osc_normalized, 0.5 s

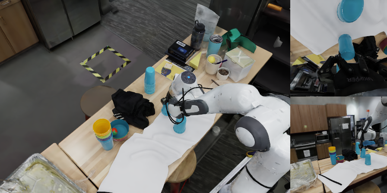R 574 -85 144, 32 -5 -95, 17 99 0, 53. Camera 79 520 1262, 44 -38 -81, -66 -75 0

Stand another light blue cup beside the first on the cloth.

[-0.146, 0.024, -0.094, -0.037, 0.053, 0.009, 0.71]
